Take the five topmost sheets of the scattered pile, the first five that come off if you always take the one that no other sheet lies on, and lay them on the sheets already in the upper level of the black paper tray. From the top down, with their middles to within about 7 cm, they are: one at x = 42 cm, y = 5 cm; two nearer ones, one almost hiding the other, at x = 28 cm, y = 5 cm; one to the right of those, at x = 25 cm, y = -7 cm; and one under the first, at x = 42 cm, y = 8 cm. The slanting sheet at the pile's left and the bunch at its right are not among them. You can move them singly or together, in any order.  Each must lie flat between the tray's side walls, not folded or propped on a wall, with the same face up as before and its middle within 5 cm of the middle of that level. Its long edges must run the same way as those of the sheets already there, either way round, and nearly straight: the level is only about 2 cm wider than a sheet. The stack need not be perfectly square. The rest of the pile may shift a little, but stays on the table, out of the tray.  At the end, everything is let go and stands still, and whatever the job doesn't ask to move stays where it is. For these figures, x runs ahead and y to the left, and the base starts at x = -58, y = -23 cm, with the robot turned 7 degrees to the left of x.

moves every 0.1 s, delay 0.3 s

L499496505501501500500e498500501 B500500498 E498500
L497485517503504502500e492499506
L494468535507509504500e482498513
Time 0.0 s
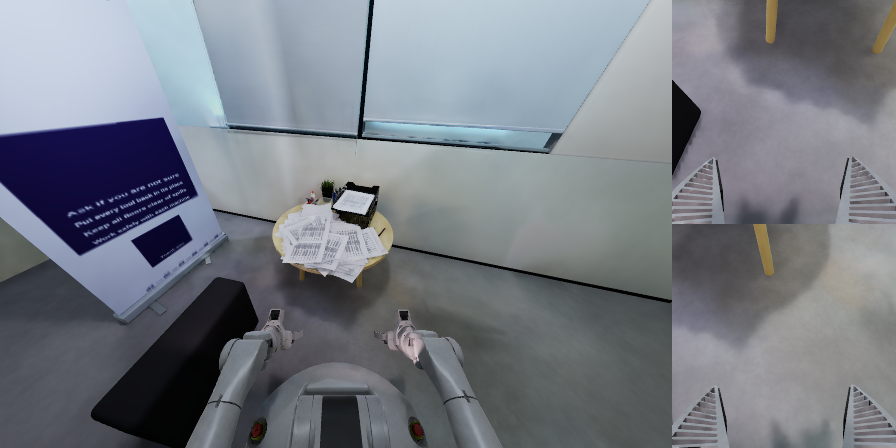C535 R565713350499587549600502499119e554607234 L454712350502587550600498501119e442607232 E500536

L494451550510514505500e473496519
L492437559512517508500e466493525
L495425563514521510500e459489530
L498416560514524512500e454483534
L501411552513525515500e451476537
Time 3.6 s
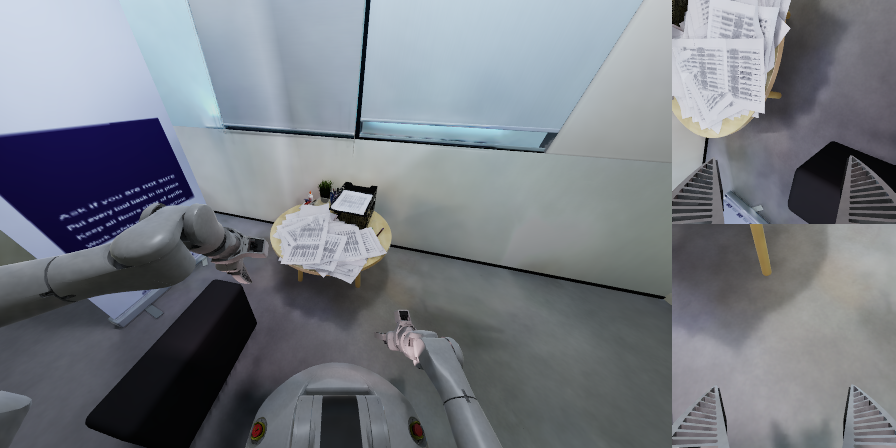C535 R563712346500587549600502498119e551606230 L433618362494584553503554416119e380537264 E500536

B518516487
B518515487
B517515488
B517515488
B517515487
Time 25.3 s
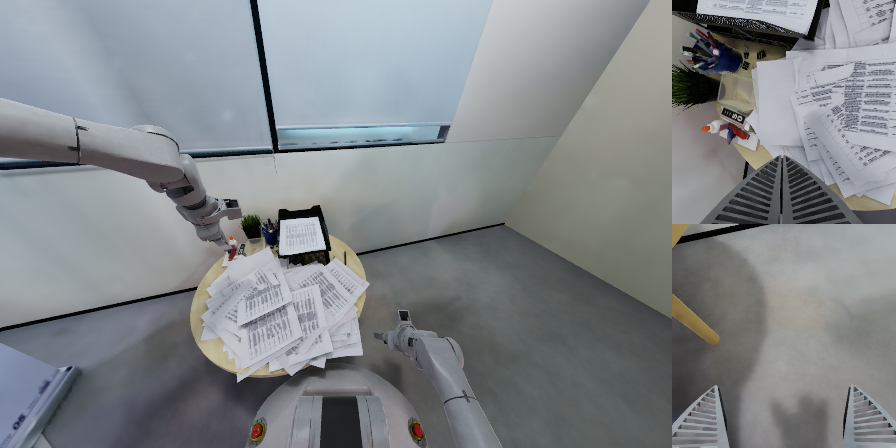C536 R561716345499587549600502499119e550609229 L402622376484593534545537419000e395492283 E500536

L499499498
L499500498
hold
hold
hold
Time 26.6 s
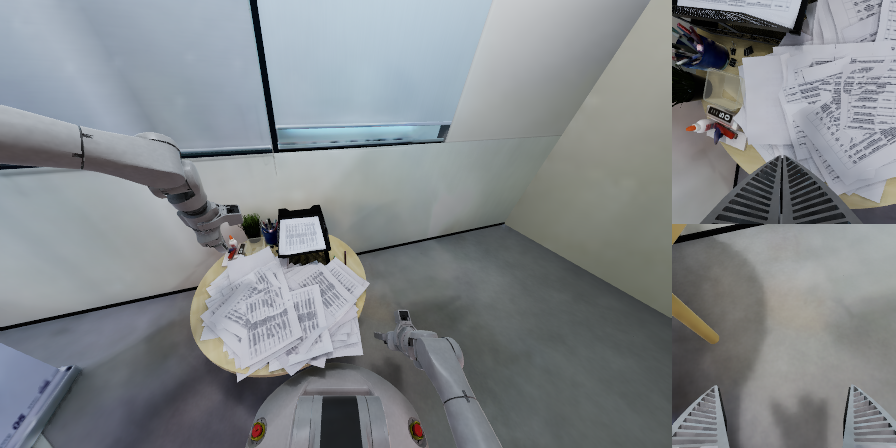C536 R561716345499587549600502499119e550609229 L403626373486594531545534418000e394496284 E500536

L534581424486501492500e494544508
L528563434489500493500e495536504
L517541454493500495500e497524501
L508518479497500498500e498511500
L502505496
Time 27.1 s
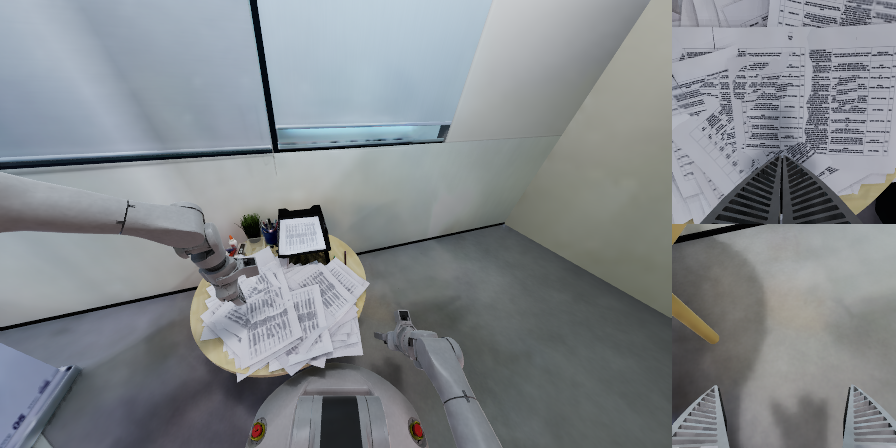C536 R561716345499587549600502499119e550609229 L420665344499599511545510411000e392514290 E500536

hold
hold
hold
hold
hold
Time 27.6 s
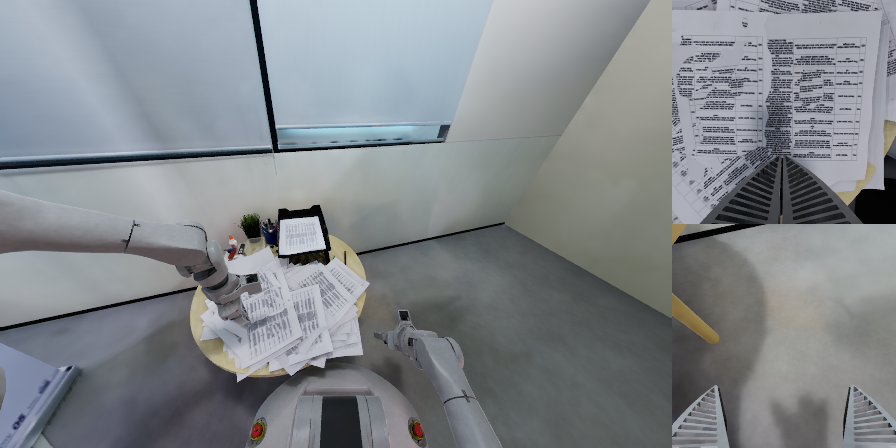C536 R561716345499587549600502499119e550609229 L423672336502600506545505411000e391519290 E500536

hold
L503499494e499498498
L512498477e497495494
L523494458500501499500e494491490
L529489448e493489487
L529484453501502498500e493489487
L521486469e495492490
L511491490e498495495
L504496500
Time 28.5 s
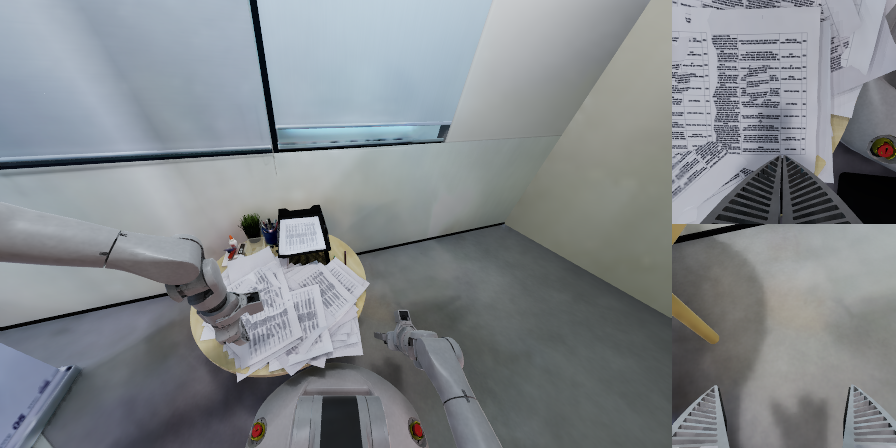C536 R561716345499587549600502499119e550609229 L431671317502600505545504411000e389517287 E500536

L501499501
hold
hold
hold
hold
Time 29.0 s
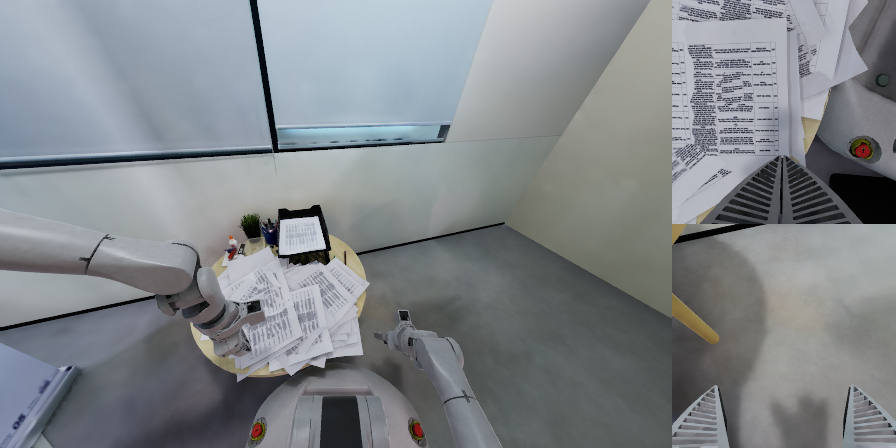C536 R561716345499587549600502499119e550609229 L435668311503600506544504410000e388515285 E500536

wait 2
L501505500499500500520
L500511500499500500520
L499516498499500500513
L498516497
L498514499499501500500
L498512500
L499511500e500510502
L500511499e500510501
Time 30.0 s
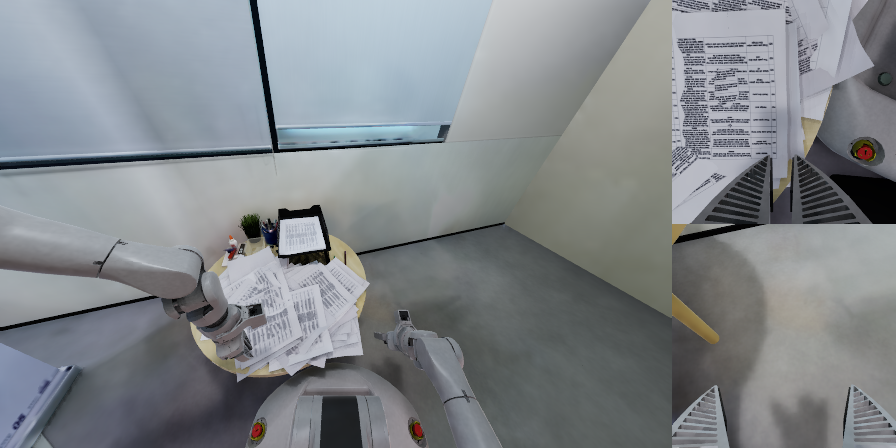C536 R561716345499587549600502499119e550609229 L434674311504600505544503410019e390518288 E500536

L497511495498500500500
L497509496
L500507500
L500506500
L500506500
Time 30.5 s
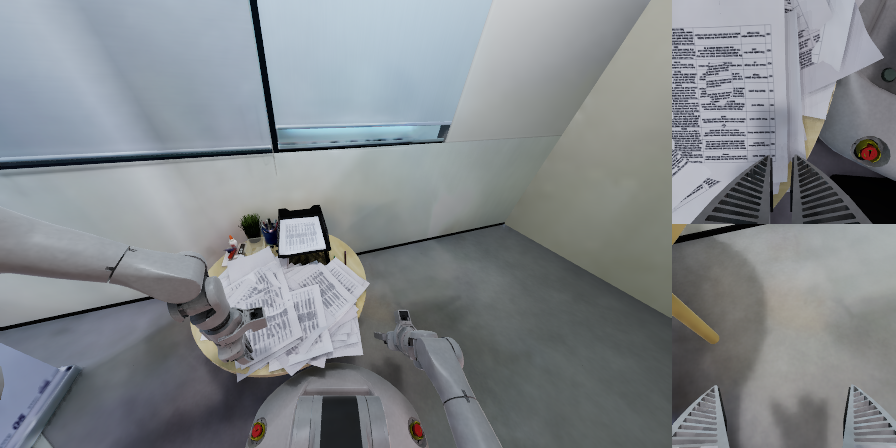C536 R561716345499587549600502499119e550609229 L434678311504600503543501410019e391521290 E500536

L500506501
L500506501
L499505501
L499504501
L500504502
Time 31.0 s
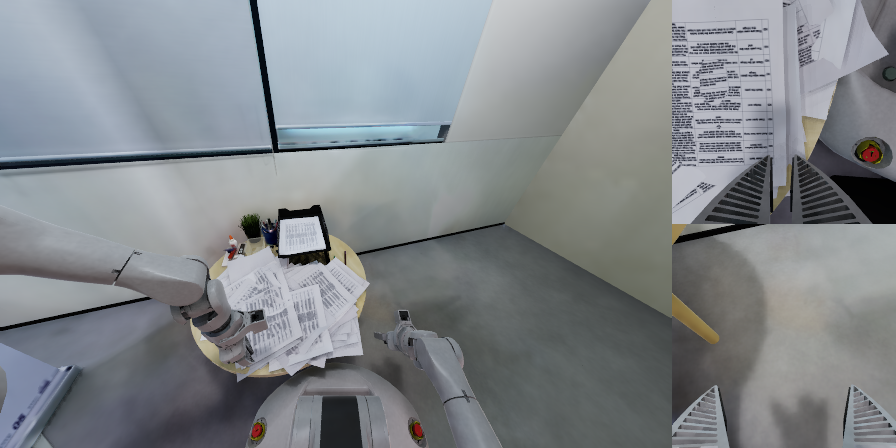C536 R561716345499587549600502499119e550609229 L434681311504600503543501410019e392523292 E500536

L500504502
L500504501
L500503501
L500503501
L500503502
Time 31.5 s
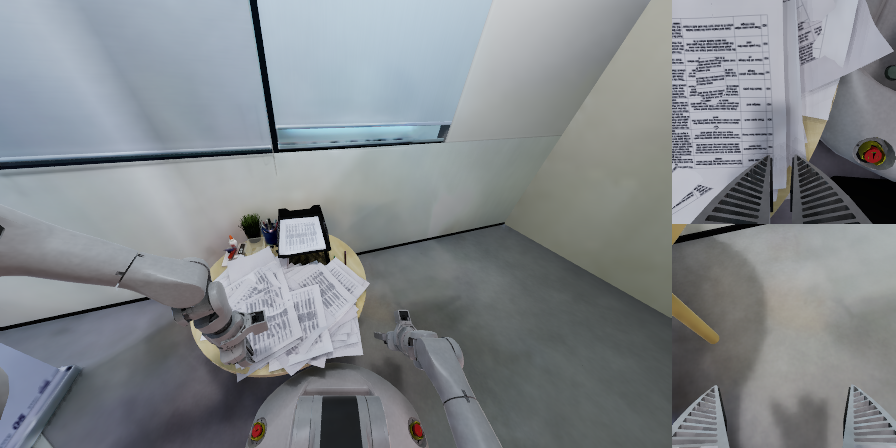C536 R561716345499587549600502499119e550609229 L434683311504600503543501410019e392524292 E500536

L500504502
L499504501
L499504500
L500503501
L500503501
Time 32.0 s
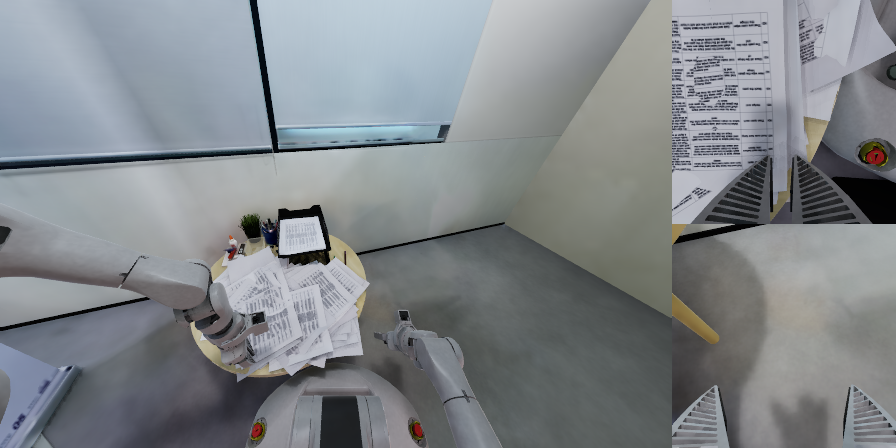C536 R561716345499587549600502499119e550609229 L434684311504600503543501410019e393525293 E500536

L500502502
L500501501
L500501502
hold
hold
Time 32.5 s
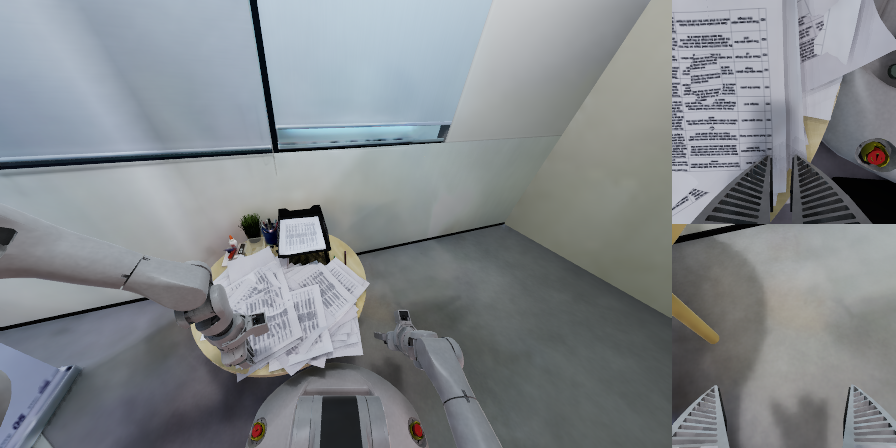C536 R561716345499587549600502499119e550609229 L434685311504600503543501410019e393526294 E500536

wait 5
L499500501
L498500502
L498501501
L499502499
L500502498499500500495
L500501498499500500495
L501500498499500500495
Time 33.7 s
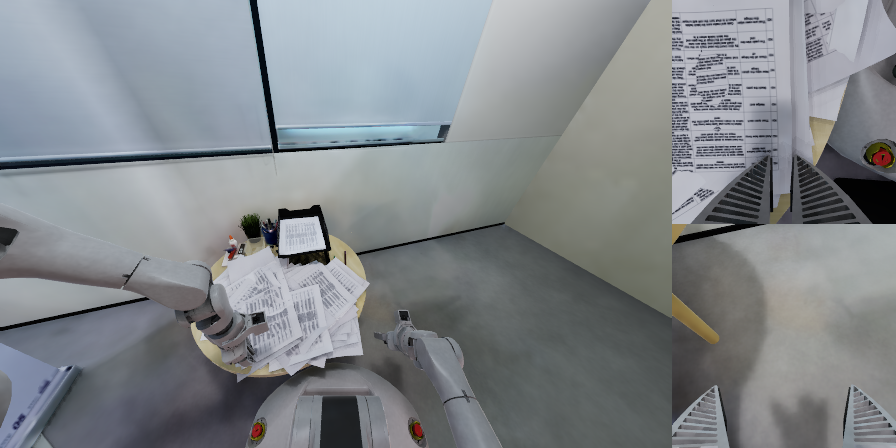C536 R561716345499587549600502499119e550609229 L433686312504600504543502410019e393526294 E500536

L501500497499499500495
L500500497499499500495
L499500498500500500495
L499500499500500500495
L499500500500500500495
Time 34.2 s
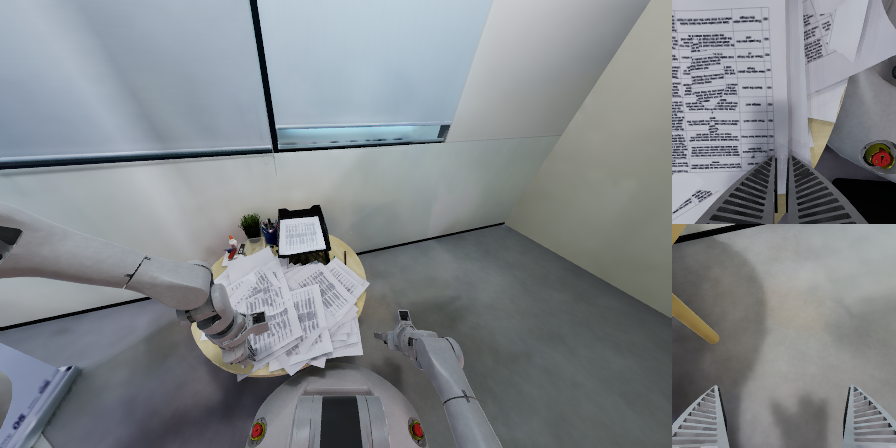C536 R561716345499587549600502499119e550609229 L434686312504600503543501410009e394526294 E500536

L500499500500500500495
L500493500500500500508
L500488500
L501485499
L501484499
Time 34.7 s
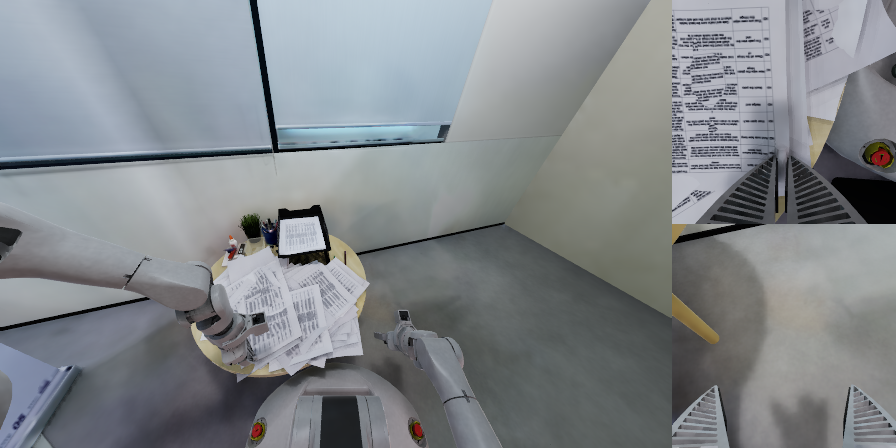C536 R561716345499587549600502499119e550609229 L433686312504600503543501410008e393526294 E500536

L501484499
L500490500
L501491497
L503489493
L504486493
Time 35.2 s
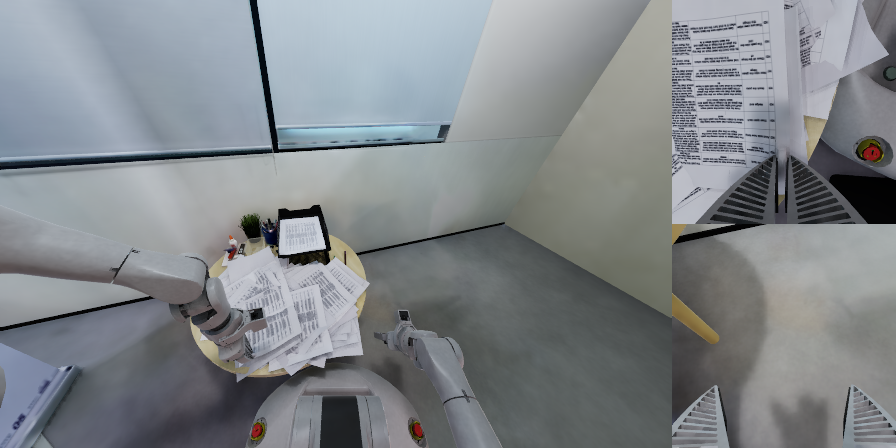C536 R561716345499587549600502499119e550609229 L434679312504600503543501410008e391522291 E500536

L503486494
L503486494
L503486494
L502491497
L501496500
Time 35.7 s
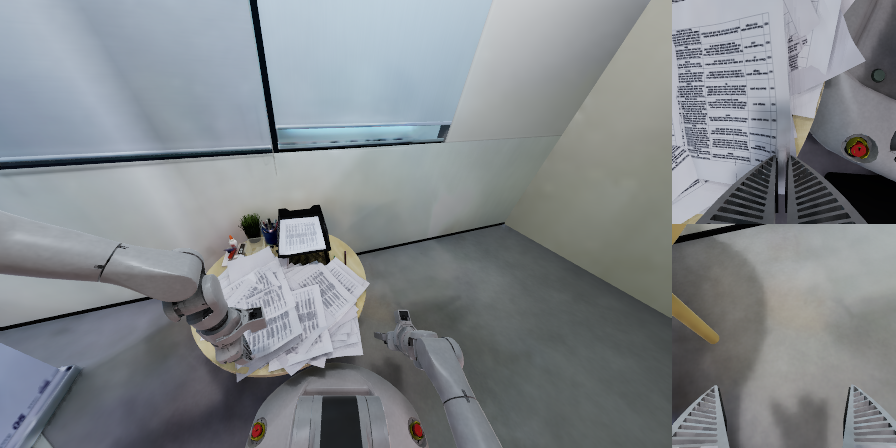C536 R561716345499587549600502499119e550609229 L435674308504600503543501410008e389519287 E500536

hold
hold
hold
L501500497
L503500493
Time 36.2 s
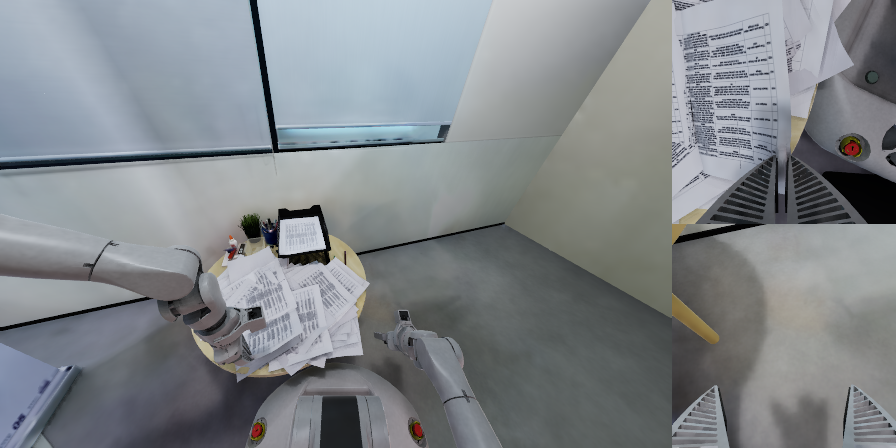C536 R561716345499587549600502499119e550609229 L436671307504600503543501410008e388518285 E500536

L504500491
L503501490
L503501490
L502501491
L502501492
L501501493
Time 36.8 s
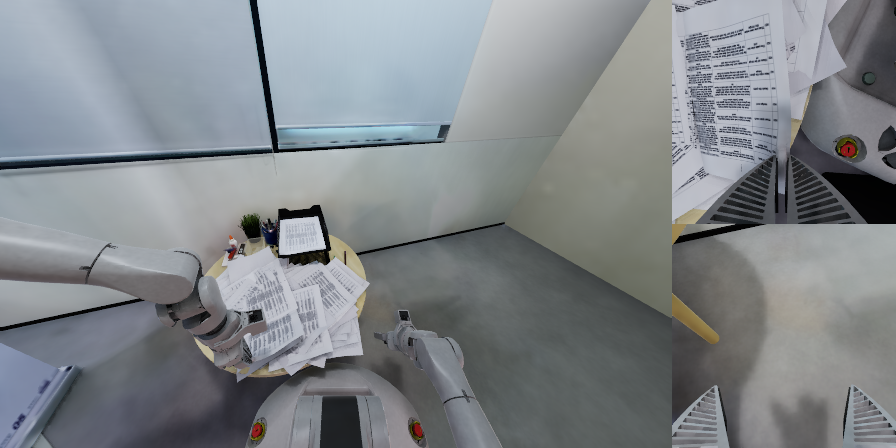C536 R561716345499587549600502499119e550609229 L437671305504600504543502410008e388518285 E500536

L502501493
L502501493
L502501493
L501501495
L501501495
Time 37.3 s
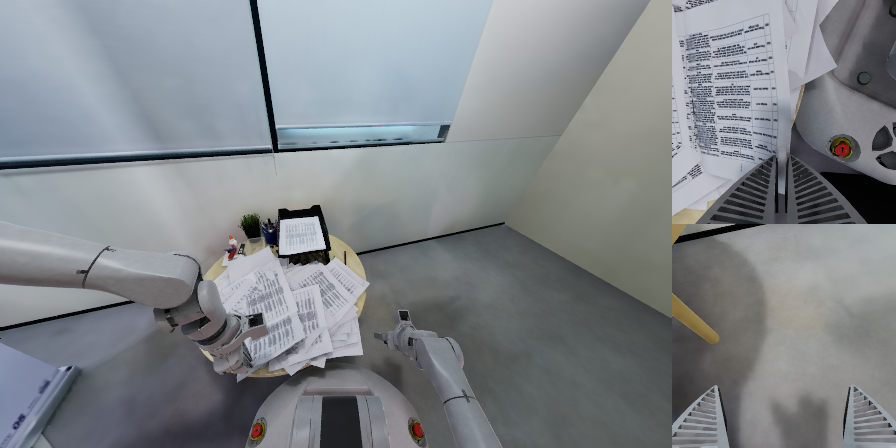C536 R561716345499587549600502499119e550609229 L438671302504600503543501410008e387519284 E500536

L501501495
L501501494
L501501495
L501501494
L501501495
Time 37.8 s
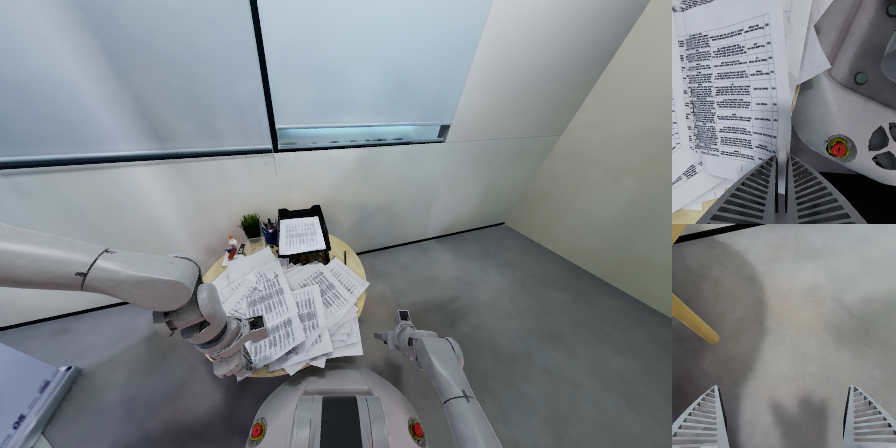C536 R561716345499587549600502499119e550609229 L439671301504600504543502410008e387519284 E500536

L501501495
L501501495
L501500495
L501500495
L501501496
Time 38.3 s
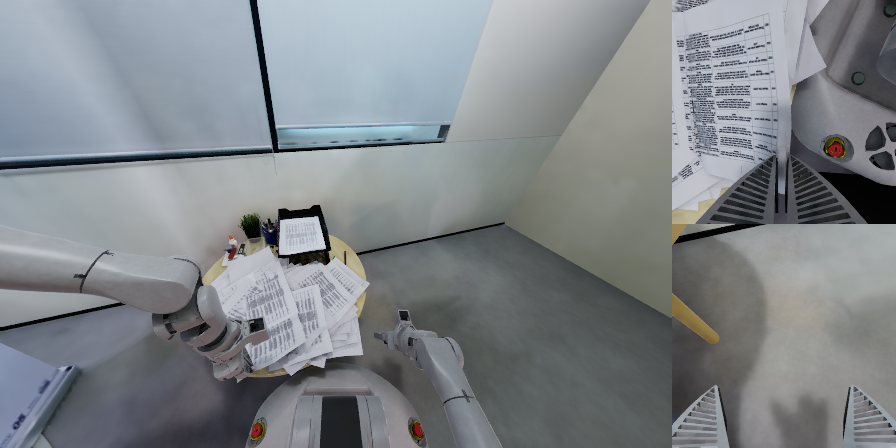C536 R561716345499587549600502499119e550609229 L440671300504600503543501410008e387520284 E500536

L500501496
L500501497
hold
hold
hold
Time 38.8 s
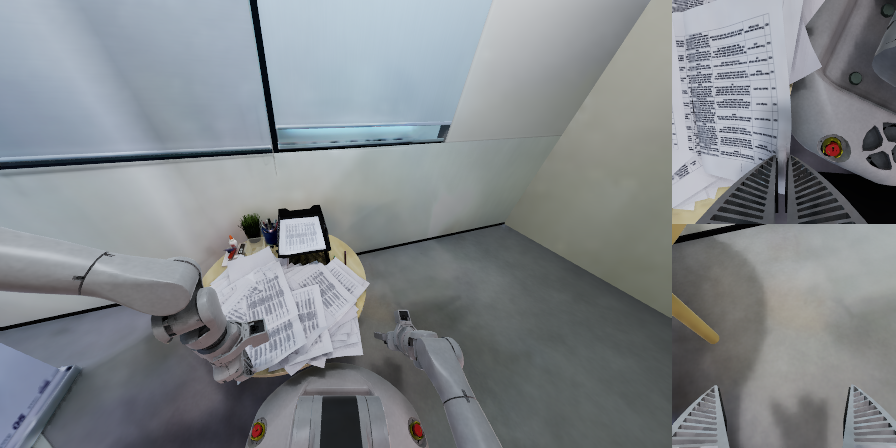C536 R561716345499587549600502499119e550609229 L440671299504600503543501410008e387520284 E500536

L500494499
L500488499
L501484500
L501484500
L502484500
L502488500
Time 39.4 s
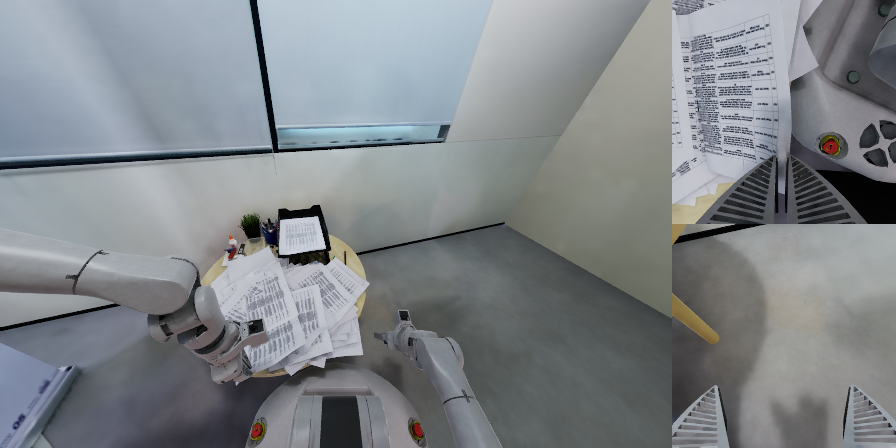C536 R561716345499587549600502499119e550609229 L440668298503600503543501410008e386519282 E500536

L501488500
L501486499
L502483501
L502483500
L502483500e499488493
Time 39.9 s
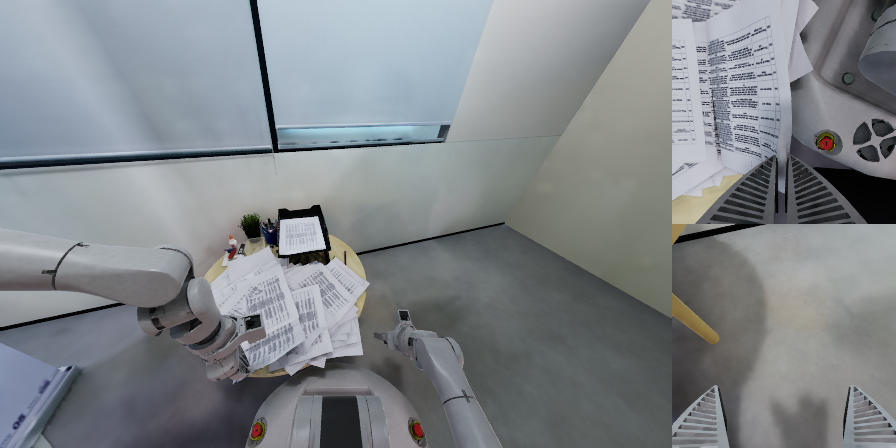C536 R561716345499587549600502499119e550609229 L440662297503600503543501410008e384516278 E500536

L502488500e501488497
L502486506
L503485504
L502484501
L501484500
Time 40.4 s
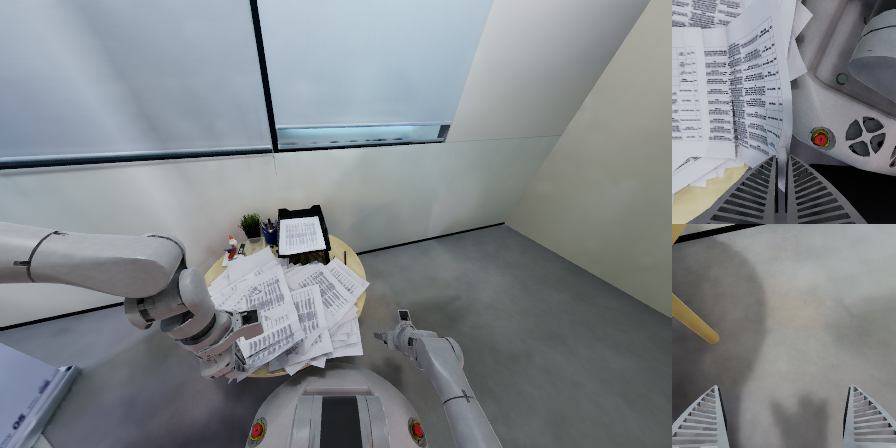C536 R561716345499587549600502499119e550609229 L440655296503600502543501410008e383512274 E500536

L502483500e502483495
L502487501e505481500
L501485508
L502484505
L502483502
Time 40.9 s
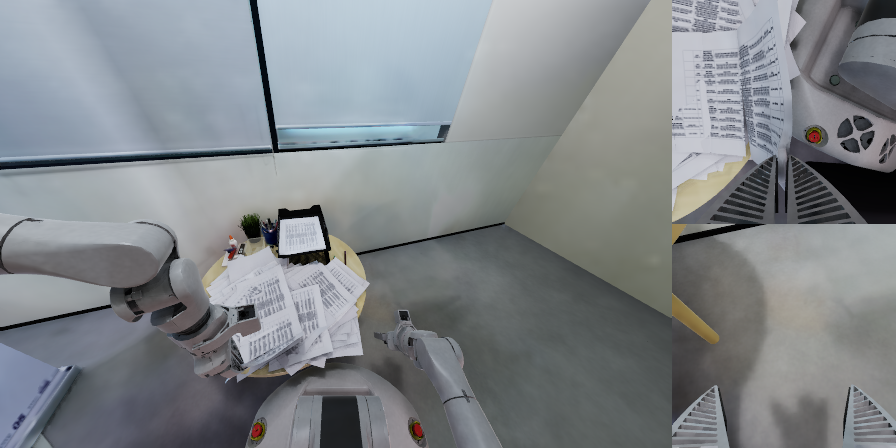C536 R561716345499587549600502499119e550609229 L440648295504600501544500410008e382508270 E500536

L501484500e505481496
L502484500e507477497
L502486506
L501493504
L502497501
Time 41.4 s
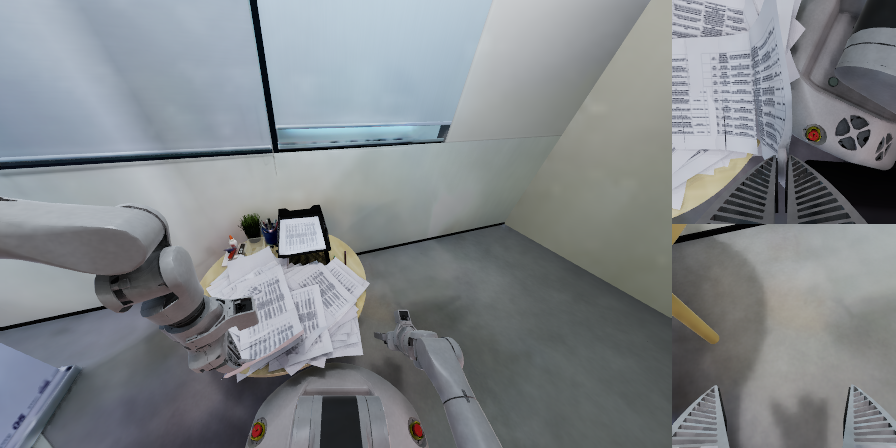C536 R561716345499587549600502499119e550609229 L441642295503600502544500410008e383502268 E500536

L502499500
hold
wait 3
L501494501
L500488501
L499484502
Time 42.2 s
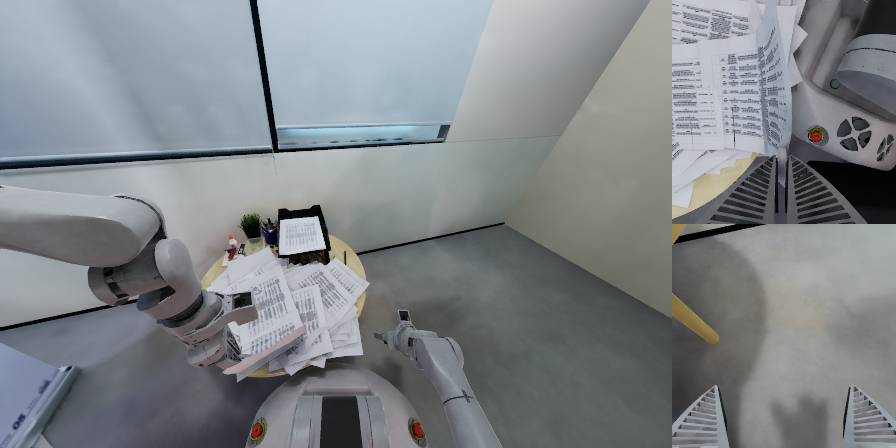C536 R561716345499587549600502499119e550609229 L441639296504600503543501410008e384498267 E500536

L499484502
L499484502
L499484502
L499490502
L499490502e502492495
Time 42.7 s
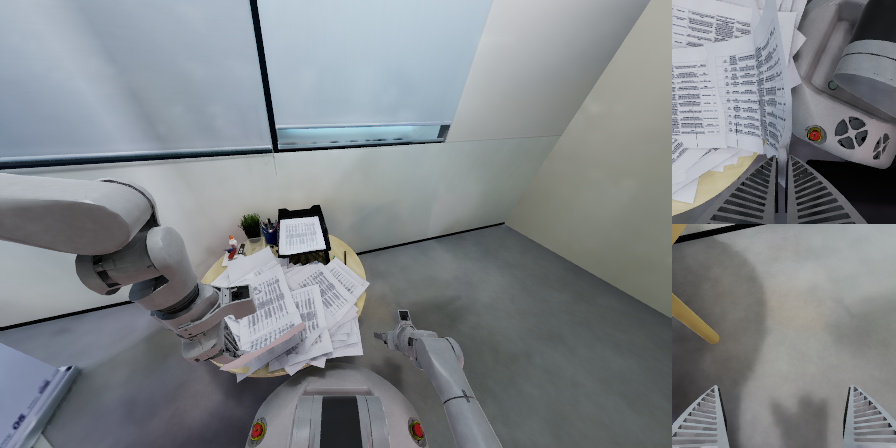C536 R561716345499587549600502499119e550609229 L441633296504600503543501410008e384497264 E500536

L499487501e503489494
L497484502
L497484503
L498484504e505485493
L498484504e506482493
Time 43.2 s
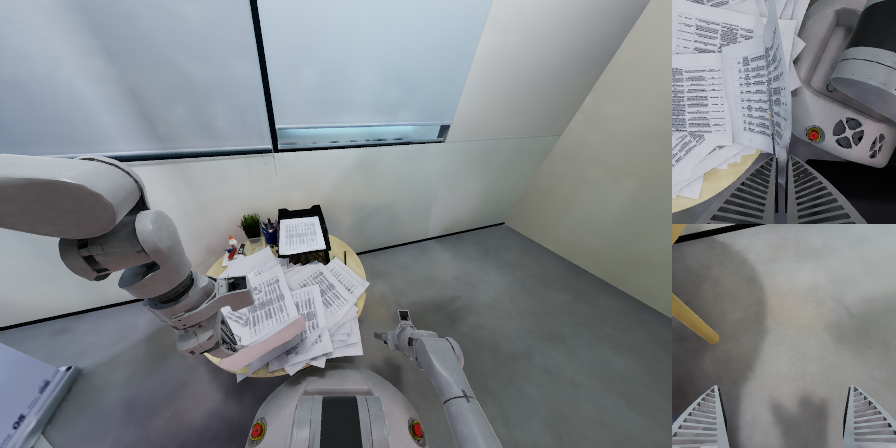C536 R561716345499587549600502499119e550609229 L441627297504600503543501410008e384494260 E500536

L497484506
L497485507502500501500
L496485507502500502500e513475496
L495485507502500503500e515473497
L495484508502500503500
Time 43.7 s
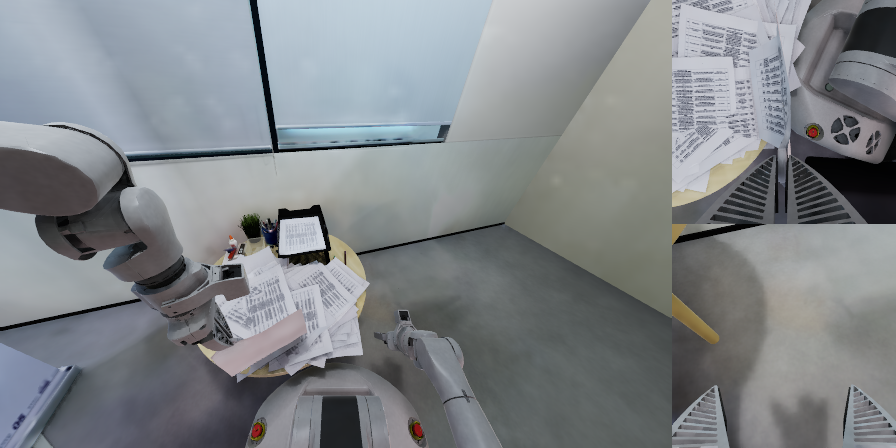C536 R561716345499587549600502499119e550609229 L440620298504600503543501410008e385489256 E500536

L496485508502499502500
L497491505
L496491505502500501500
L495488507502500502500
L495485508502500502500e509486494
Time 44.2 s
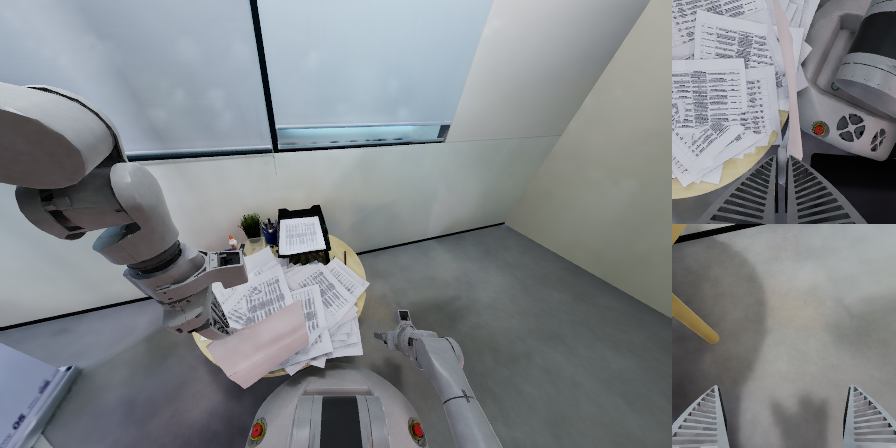C536 R561716345499587549600502499119e550609229 L439613300501600505543504410008e390480254 E500536

L495486507501500502500e510485494
L496485508502500502500
L497485508502500502500
L497491505
L496491505501499502500
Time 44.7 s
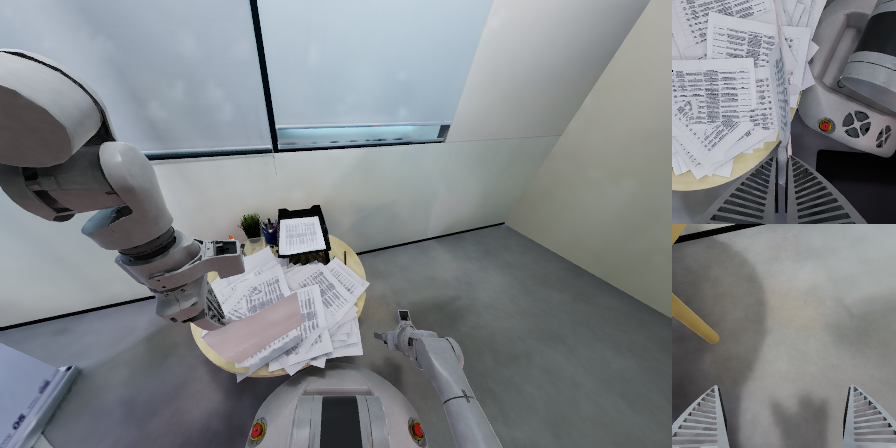C536 R561716345499587549600502499119e550609229 L438608303498600507543507410008e392476252 E500536

L496488506
L494486508502500502500
L494486508503500502500e510487490
L494485509503500503500e513484490
L496484509502500502500
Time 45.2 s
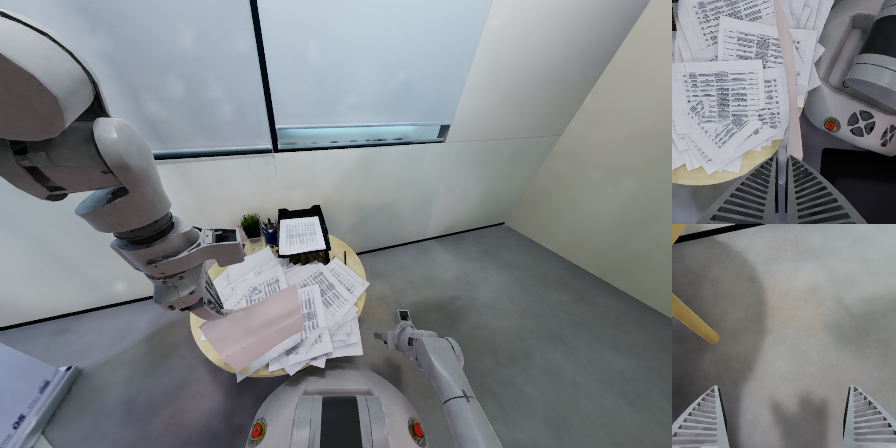C536 R561716345499587549600502499119e550609229 L437602305496600509543510410008e395472250 E500536

L498490505
L497496503
L498498502e505495498
L498498502e505495499
L499498503
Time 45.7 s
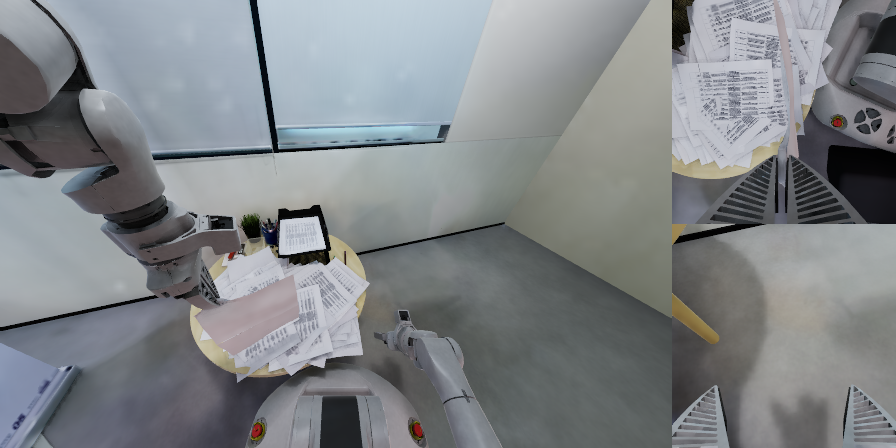C536 R561716345499587549600502499119e550609229 L436597308494599512543513410008e398468247 E500536

L500499503
hold
hold
hold
hold
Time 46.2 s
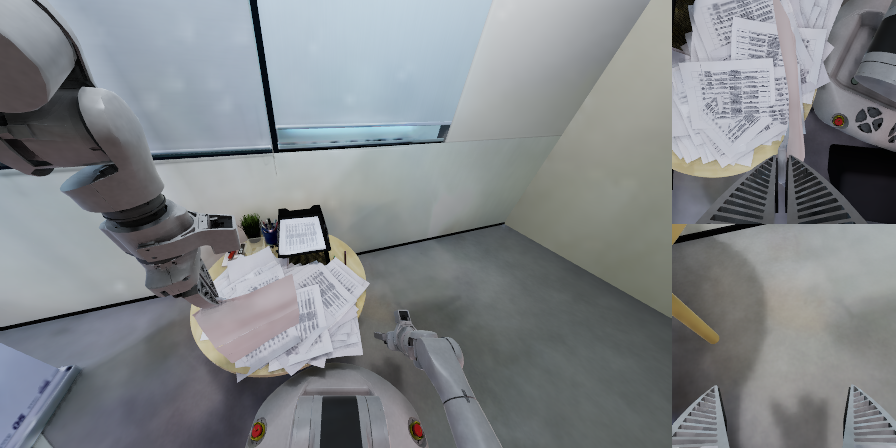C536 R561716345499587549600502499119e550609229 L435596308494599512543513411008e399467246 E500536

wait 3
L497498506501499500500e503497502
L491492524502496501500e508494507
L483482547503494502500e515489515
L475476565504492502500e522487522
L469470575505492503500e526486526
L466465579506493504500e529488529
L468465574506494505500e529490530
